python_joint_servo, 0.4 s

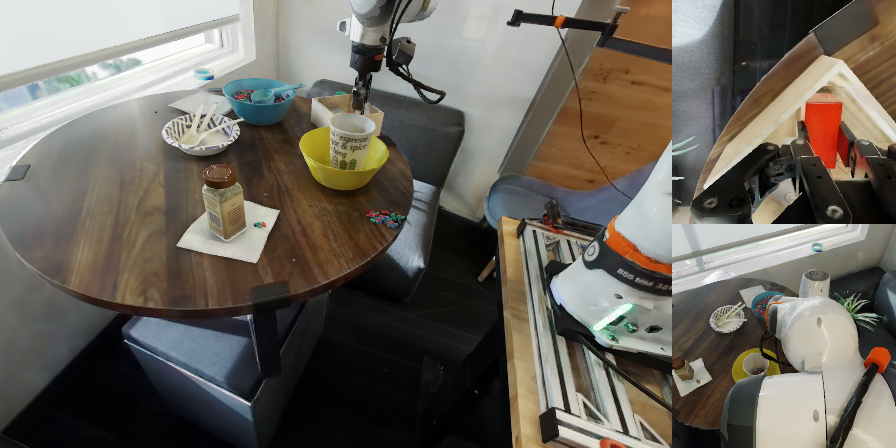R joints -11 21 -15 -112 7 133 -38, 549 -267 40, -2 0 -100, -12 99 0, 28. Camera 365 513 371, 19 -73 -66, -93 -34 11
arm.servo_j([-0.196, 0.373, -0.269, -1.955, 0.123, 2.318, -0.659])
arm.gripper.move(0.028)

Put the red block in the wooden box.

arm.servo_j([-0.204, 0.358, -0.258, -1.985, 0.139, 2.343, -0.677])
arm.gripper.move(0.041)
